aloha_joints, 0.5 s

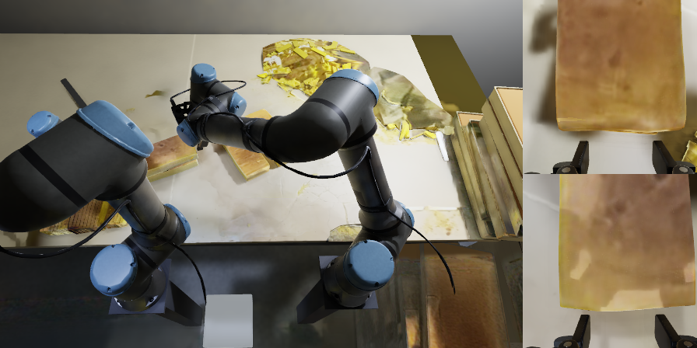R joints -39 -126 -85 -54 103 -64, 505 183 65, -11 23 -97, 91 42 0, 58. L joints -41 -88 -134 -53 77 115, 377 461 67, 11 -23 -97, -91 -42 0, 58. Camera -187 -28 988, 51 -3 -86, -2 -100 2
[-0.713, -1.539, -2.338, -0.920, 1.350, 1.999, 0.66, -0.679, -2.191, -1.488, -0.940, 1.789, -1.112, 0.66]

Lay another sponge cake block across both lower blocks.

[-0.714, -1.554, -2.344, -0.899, 1.350, 1.999, 0.66, -0.680, -2.200, -1.496, -0.927, 1.789, -1.112, 0.67]
